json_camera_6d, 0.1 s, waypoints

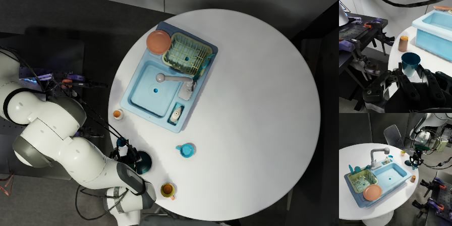R -191 126 1463, -13 -83 54, 98 -19 -4, 36. Camera 1516, 0 -7 -100
{"arm": {"position": [-0.191, 0.126, 1.463], "rotation": [-0.137, -0.524, -0.841, 0.981, -0.186, -0.043], "gripper": 0.036}}

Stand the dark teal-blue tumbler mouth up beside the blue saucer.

{"arm": {"position": [-0.192, 0.128, 1.479], "rotation": [-0.078, -0.453, -0.888, 0.980, -0.197, 0.015], "gripper": 0.000}}
